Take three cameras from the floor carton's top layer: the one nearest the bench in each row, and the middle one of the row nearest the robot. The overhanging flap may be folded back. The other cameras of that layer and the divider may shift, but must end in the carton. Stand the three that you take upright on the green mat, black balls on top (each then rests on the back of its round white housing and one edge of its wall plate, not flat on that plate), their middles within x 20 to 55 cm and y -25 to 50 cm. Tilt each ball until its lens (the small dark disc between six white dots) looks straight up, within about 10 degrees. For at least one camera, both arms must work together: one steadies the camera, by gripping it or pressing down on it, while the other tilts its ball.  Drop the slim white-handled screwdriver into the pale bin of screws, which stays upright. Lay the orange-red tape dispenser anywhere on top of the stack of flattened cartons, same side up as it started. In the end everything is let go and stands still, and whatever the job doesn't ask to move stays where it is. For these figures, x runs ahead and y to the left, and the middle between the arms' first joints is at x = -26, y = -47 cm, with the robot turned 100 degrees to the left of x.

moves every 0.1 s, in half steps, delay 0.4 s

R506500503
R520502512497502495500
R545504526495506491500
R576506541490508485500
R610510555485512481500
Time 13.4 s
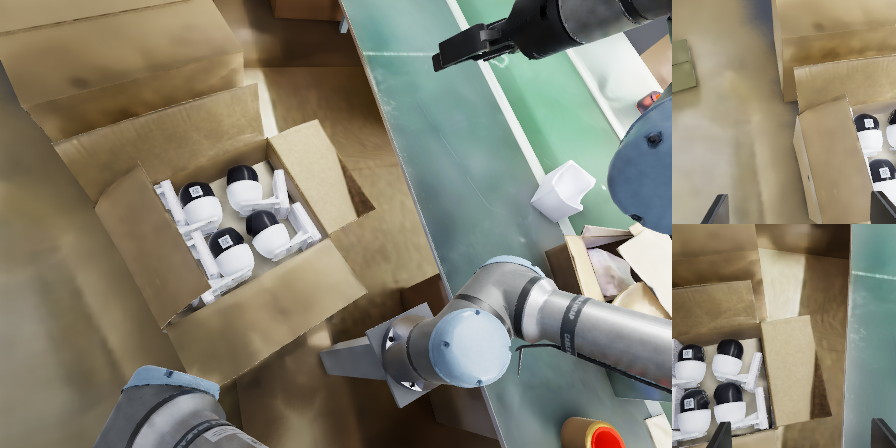C564 R567580351482588545592498540087 L411582280481588543591499542087

R645514566479516477500
R680520570474518476500
R713526569468520478500
R742534560465520480500
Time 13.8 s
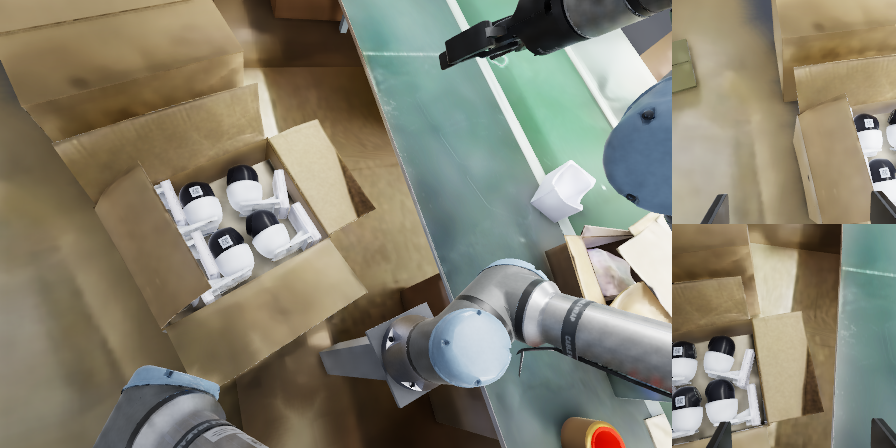C564 R573580354487589543592495538087 L411582280481588543591499542087

R766540545461522487500
R710532530470516491500
R719536513469516496500
R728540495469516501500
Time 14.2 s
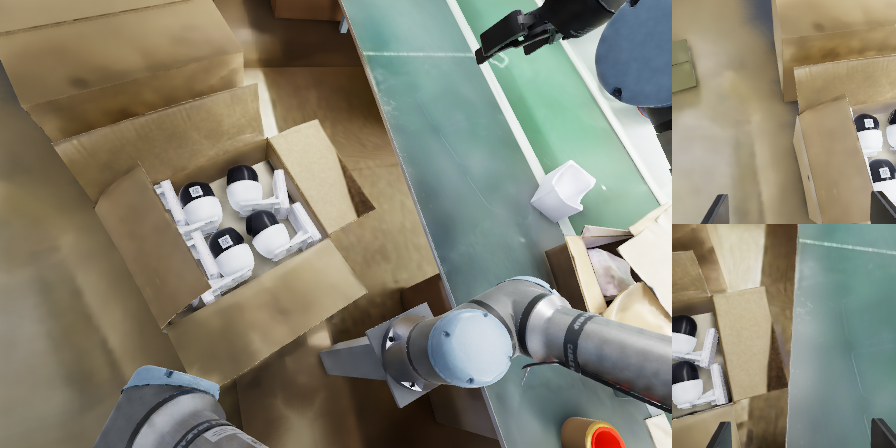C564 R599583364501595531595489531087 L411582280481588543591499542087

R746548479468518503500
R696538478475514504500
R696540465476514506500
R686540454478512509500
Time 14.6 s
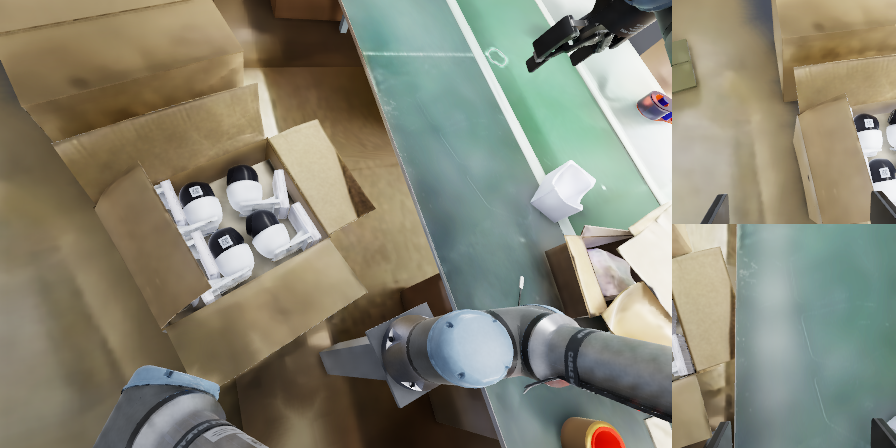C564 R623587367506598519596489526087 L411582280481588543591499542087

R681540448481512510500
R660538447483512511500
R623530455487510509500
R581520469492506506500
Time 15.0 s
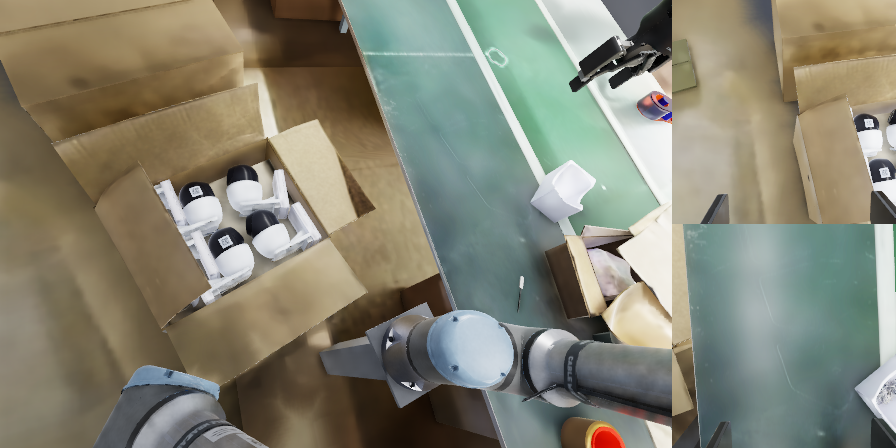C564 R648592364505600508598494521087 L411582280481588543591499542087

R546512480496504505500
R524506490
R511502494
R505500497
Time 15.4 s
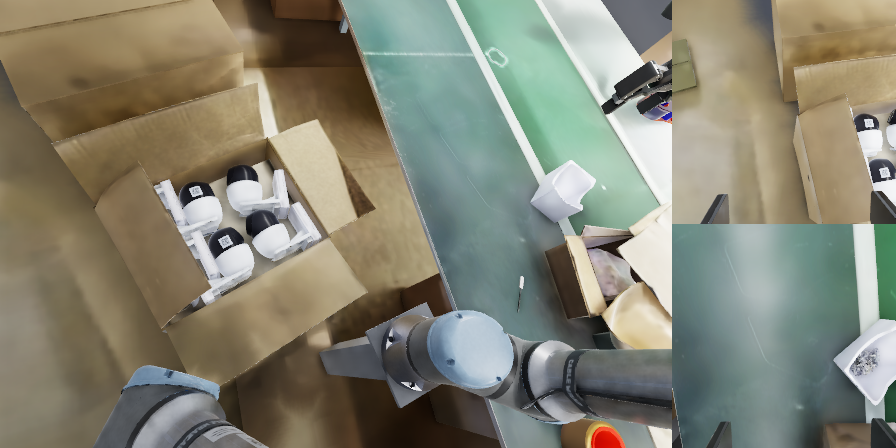C564 R667597358501600501599499516087 L411582280481588543591499542087

hold
hold
hold
hold
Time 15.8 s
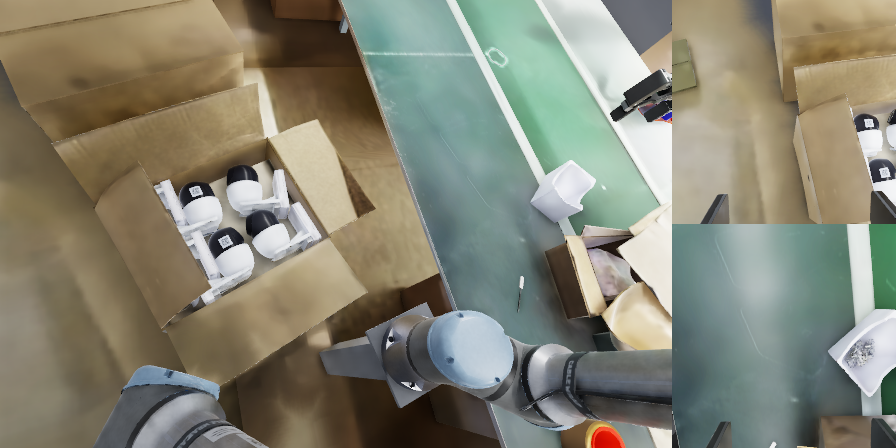C564 R669597357500600500599500516087 L411582280481588543591499542087

hold
L497504504
L492514511498500496500
L483530527495498491500
L472552546491496487500
L466576568485496481500
L463604592482494478500
L465634618476492476500
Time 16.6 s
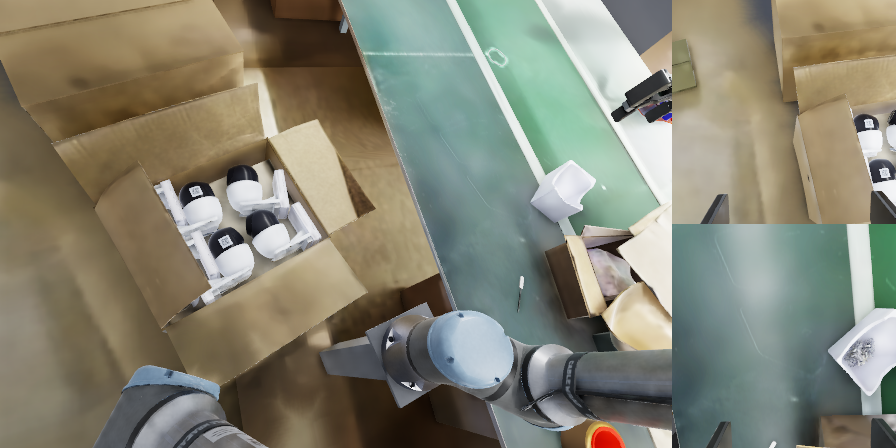C564 R669597356500600500599500515087 L410584281482589543591498542087

L477666641470492477500
L495700663466490477500
L504664631471492484500
L525688643468492487500
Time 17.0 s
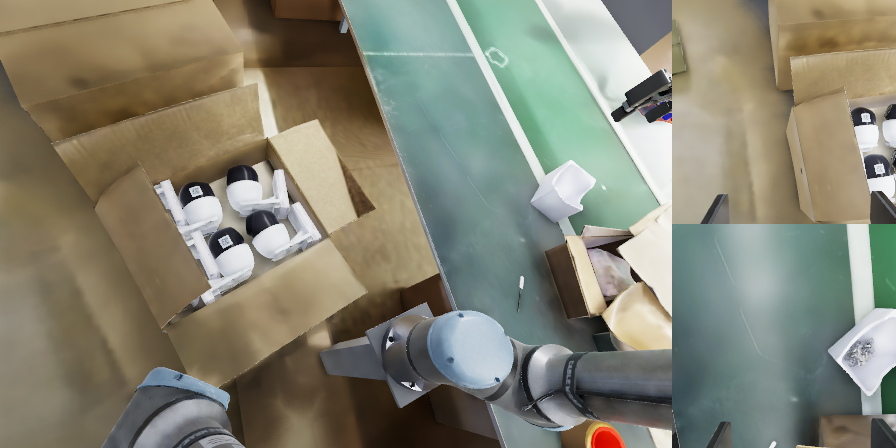C564 R669597356500600500599500516087 L406593289488592537590494544087

L551716649466492491500
L547676620472494494500
L577712629470492498500
L607744629465492503500
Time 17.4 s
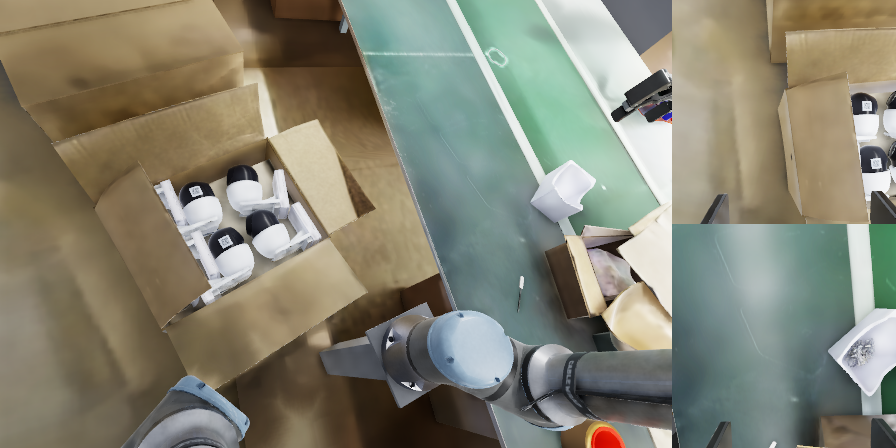C564 R669597357500600500599500516087 L406617309496597523587492549087

L593700603472494503500
L623734600470494507500
L595672570479496507500
L626710567474496511500
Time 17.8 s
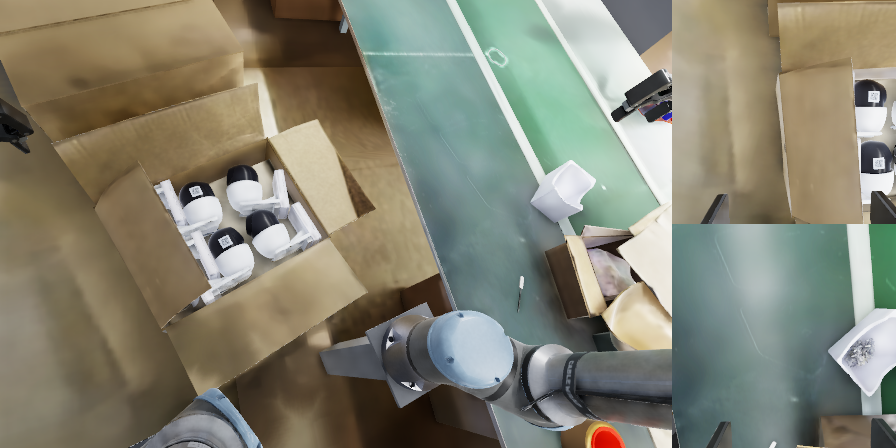C564 R669597357500600500599500515087 L412639323498599511585496552087

L652740558473496517500
L629700543479496516500
L651724529479498520500
L663736509480498522500
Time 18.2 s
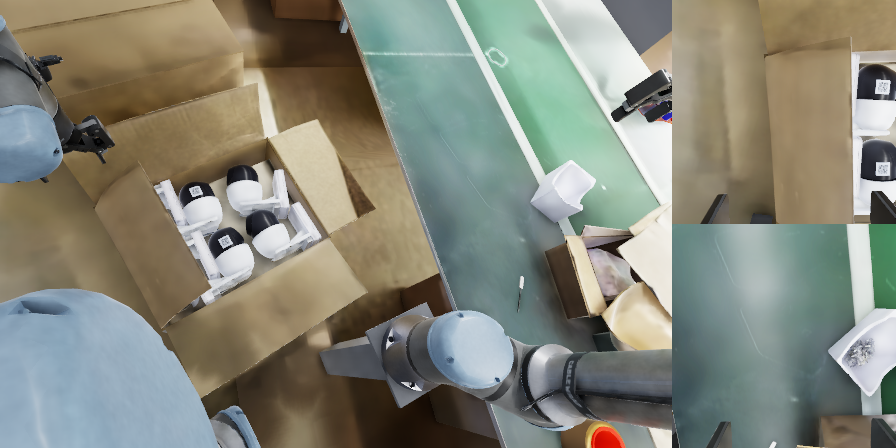C564 R669597357500600500599500515087 L426664334495600499584504554087

L630688502485498519500
L639698485484500522500
L638696470487500523500
L639696459488500524500
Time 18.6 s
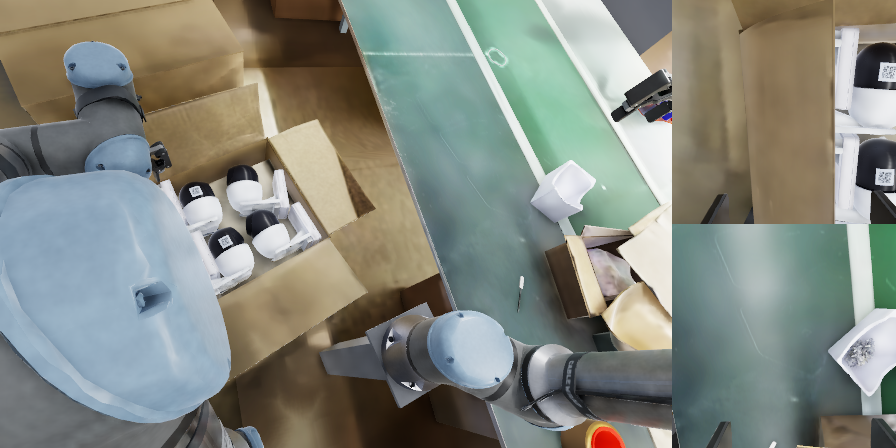C564 R669597357500600500599500515087 L445694339487599488582517554087

L630684450491502525500
L607656450493502522500
L578616459495502516500
L550574471497502511500
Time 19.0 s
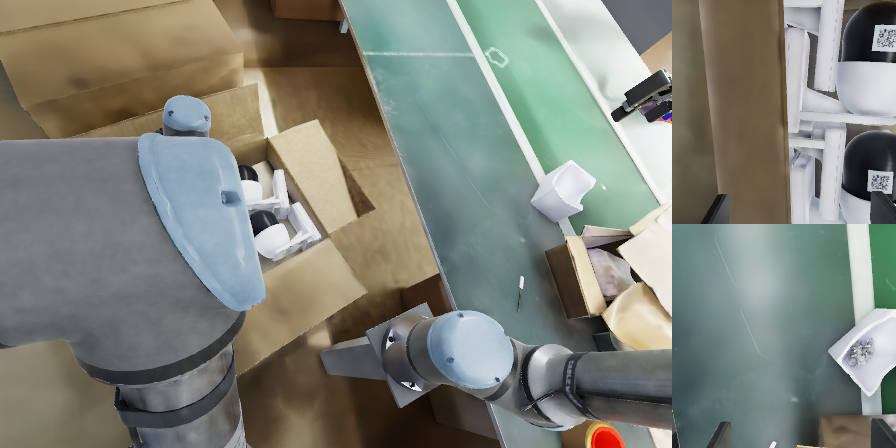C564 R669597357500600500599500515087 L460715337480596483581526553087

L527542483499500507500
L514522493
L507510496
L504506498
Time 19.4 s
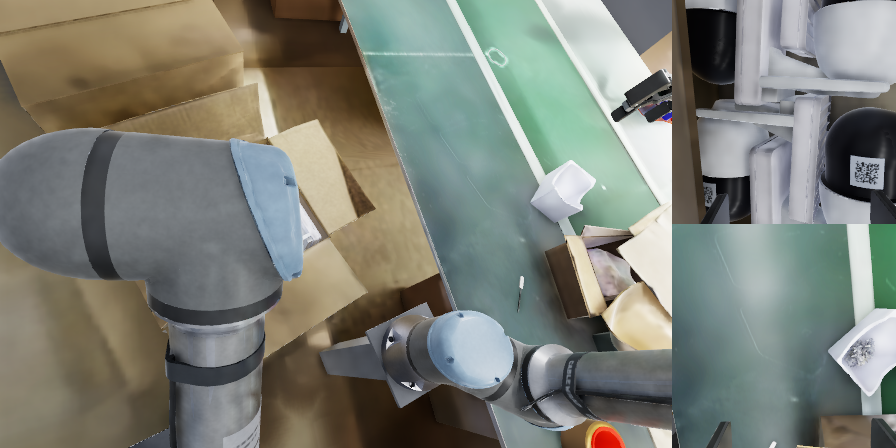C564 R669597357500600500599500515087 L472733331472594480579535551087

hold
hold
hold
hold
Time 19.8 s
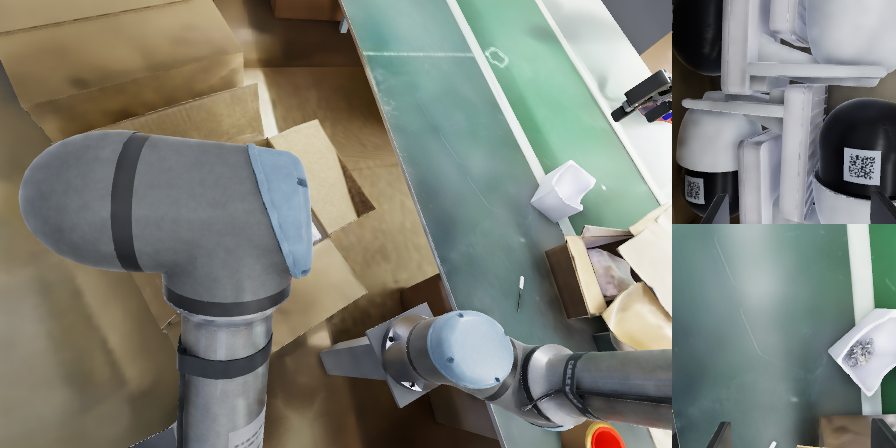C564 R669597357500600500599500515087 L474735330470593480578536552087

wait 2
L490498494
L480498488
L470498482
L462498479
L462490479
L462484479
L464476478
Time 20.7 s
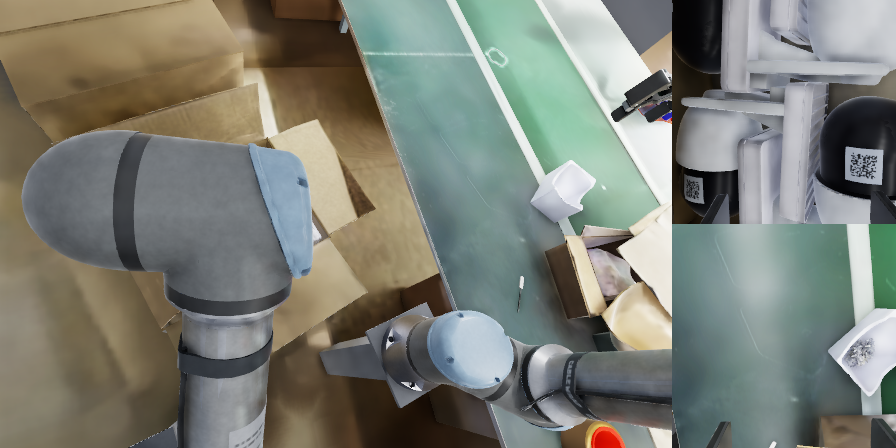C564 R669597357500600500599500515087 L473736329470593480578536551087

L465474480
L467470481
L468468483
L468466483
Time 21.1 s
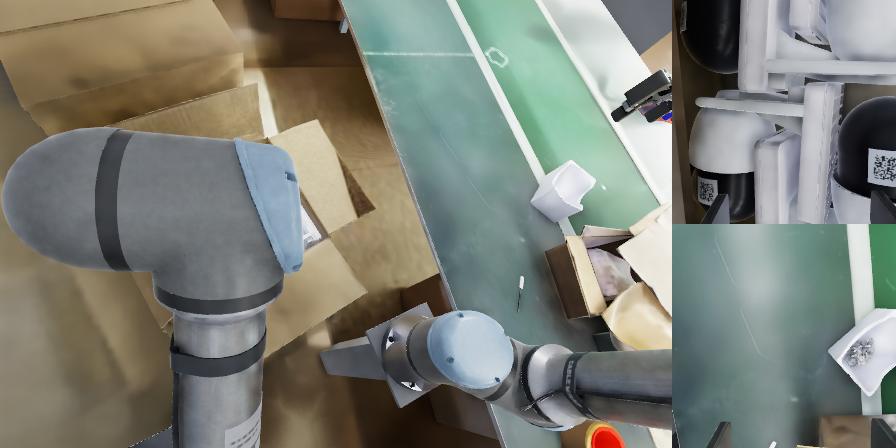C564 R669597356500600500599500515087 L469735326470593480578536551087

L469464485
L468464483
L468464483
L467466481
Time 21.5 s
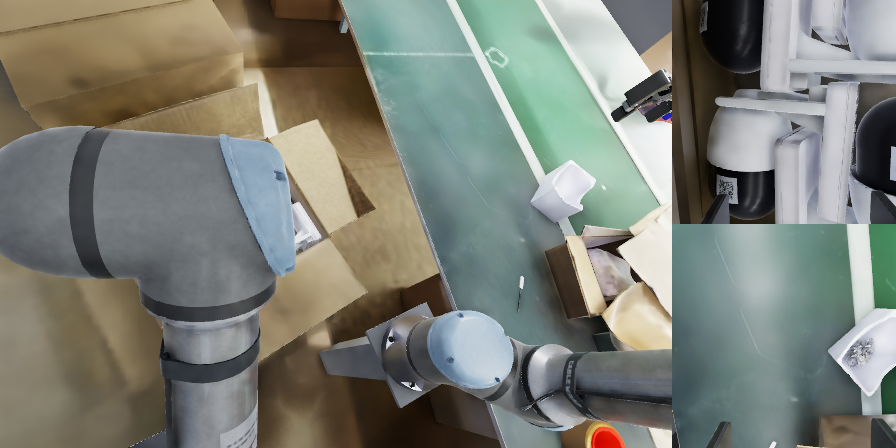C564 R669597356500600500599500515087 L465731324470593480578536551087

L467466481
L465468480
L465470480
L462470479
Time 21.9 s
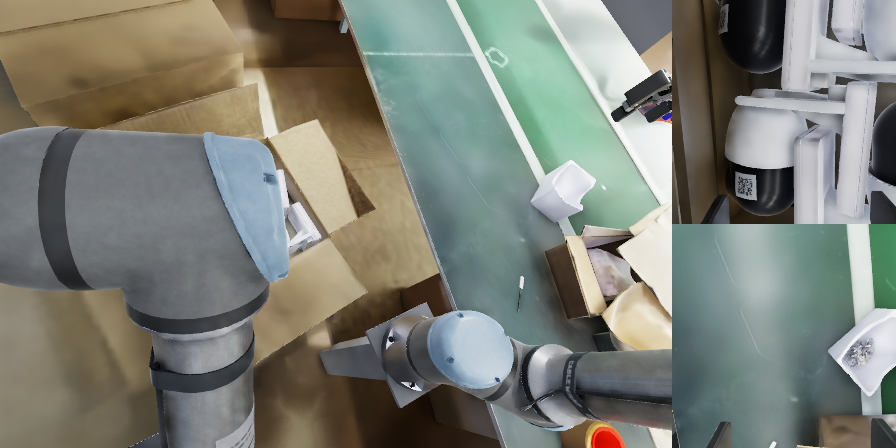C564 R669597356500600500599500515087 L462728322470593480578536551087

L462472479
L466474482
L471478484
L475480486
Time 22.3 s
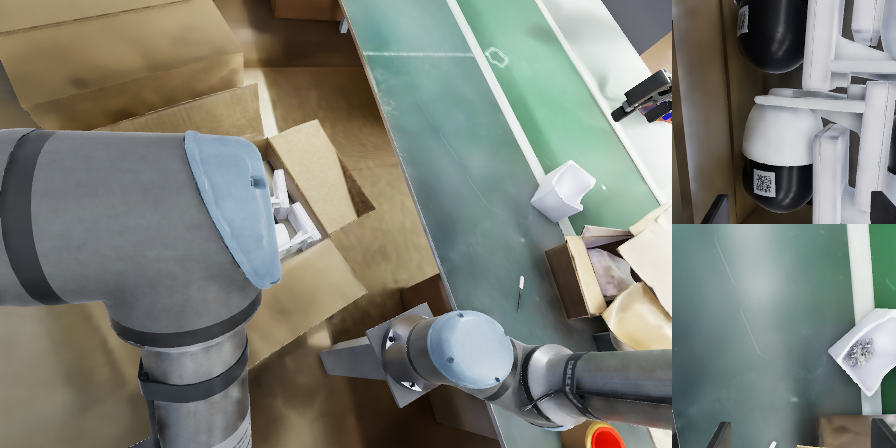C564 R669597356500600500599500515087 L457724319470593480578536551087

L477484487
L479486491
L482486491
L483488493
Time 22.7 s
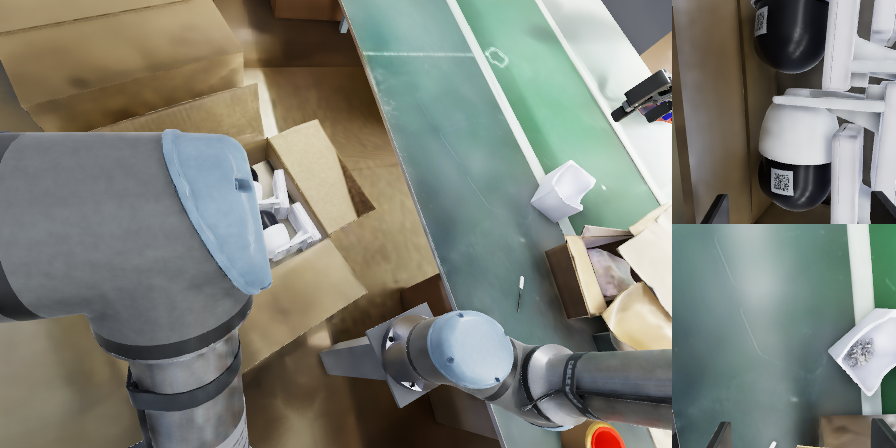C564 R669597356500600500599500515087 L454721317470593480578536551087

L485488492
L486490494
L487490493
L489492497
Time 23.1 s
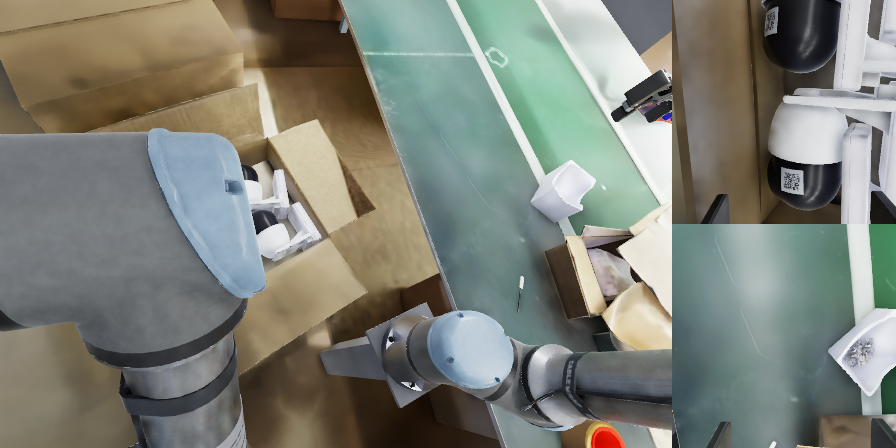C564 R669597356500600500599500515087 L452720315470593480578536551087

L492482497500500500460
L495472498500500500460
L496474500500500500460
L497478499
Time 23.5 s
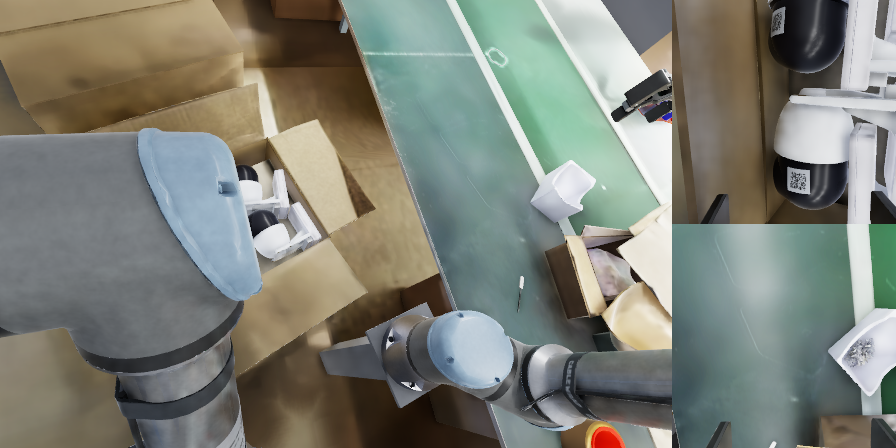C564 R669597356500600500599500515087 L450719314470593480578536551087

L498486501500500500465
L498490501500500500481
L498494501500500500494
L498496501500500500494
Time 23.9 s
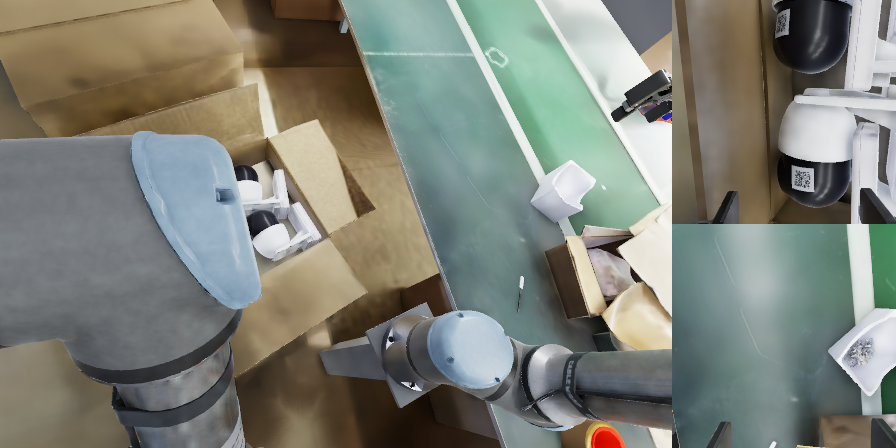C564 R669597356500600500599500515087 L450717314470593480578536551061

hold
hold
hold
hold
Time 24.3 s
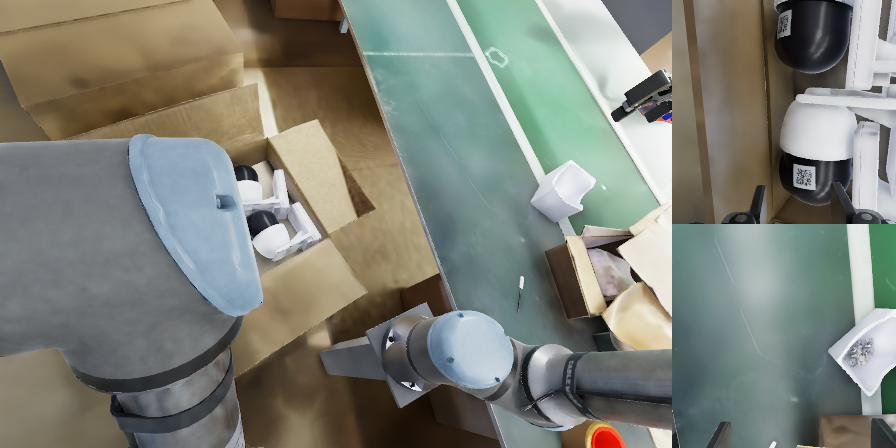C564 R669597356500600500599500515087 L450716314470593480578536551042

hold
L501502506
L508508523501502497500
L516516548499504494500
L531528576497506490500
L547540606494510485500
L561548633494512480500
L579558655493514479500
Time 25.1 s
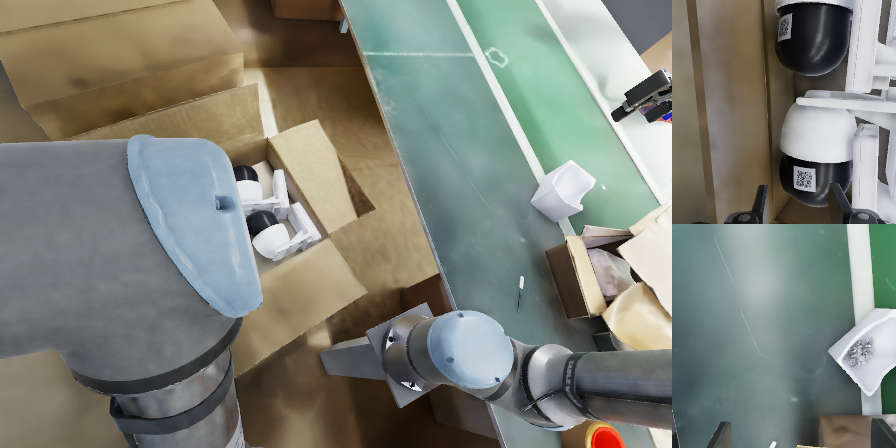C564 R669597356500600500599500515087 L450716316470593480578536551041

L595564672491516475500
L614570682490518473500
L629574685490520472500
L643576682489520470500
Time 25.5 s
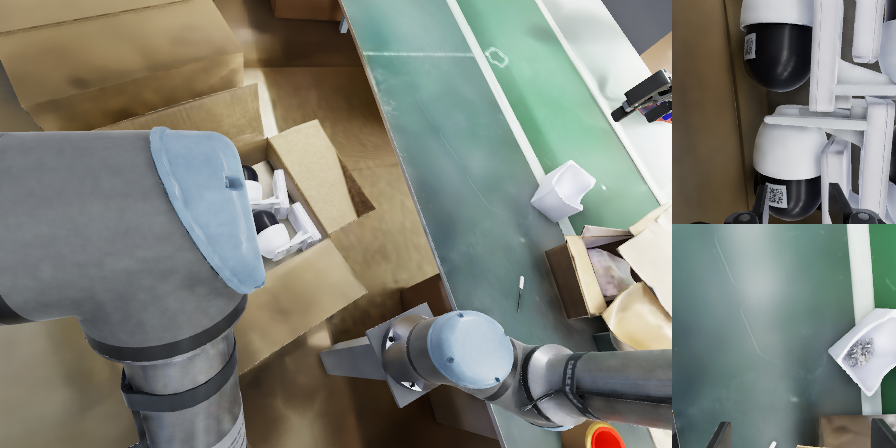C564 R669597356500600500599500515087 L455720330475595480582531547041

L658576675489520470500
L666574661489520470500
L674570646489520470500
L677566626487518471500
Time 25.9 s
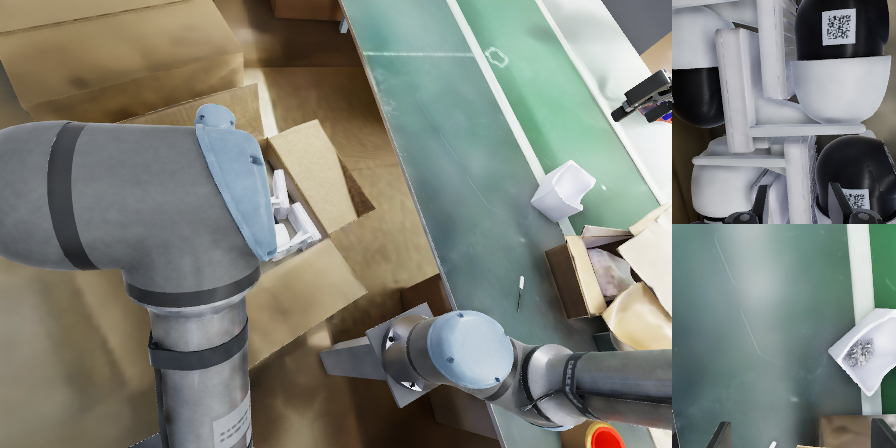C564 R669597356500600500599500515087 L468728352484596478589523540041

L676562606488518473500
L669556585488516473500
L659550566488514477500
L643544549489512479500
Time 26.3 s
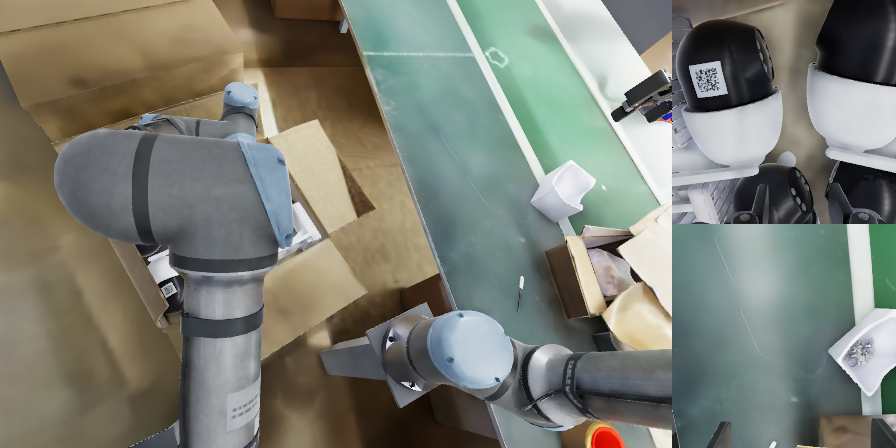C564 R669597356500600500599500515087 L488737372495596474594514532041

L624536534491510482500
L602530523493510486500
L575522513494506489500
L550516505496504493500
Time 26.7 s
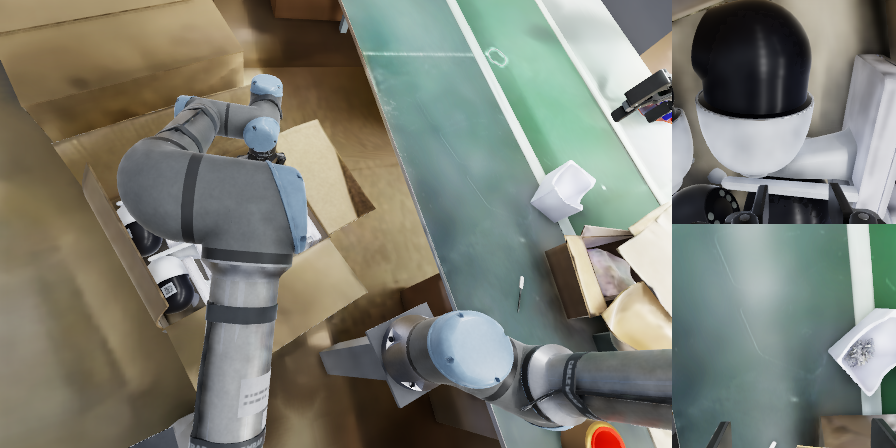C564 R669597356500600500599500515087 L509743383504595469597504525041

L530512500497502495500
L517508498
L510506497
L507506496
